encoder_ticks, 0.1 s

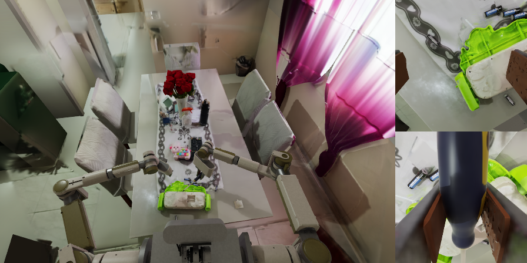R joints -10 87 -62 -88 -81 -71, 515 -41 140, -13 15 -98, -76 -65 0, 26. L joints 1 59 -105 -79 81 -44, 502 179 243, 22 -10 -97, -50 -87 -2, 84. Camera -73 -2 1302, 64 -2 -77, -4 -100 0
1933,3043,1339,1051,1127,1237,26,2055,2714,855,1152,2965,1545,84

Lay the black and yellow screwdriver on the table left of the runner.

1933,3043,1339,1051,1127,1237,12,2146,2816,879,1269,2886,1588,83
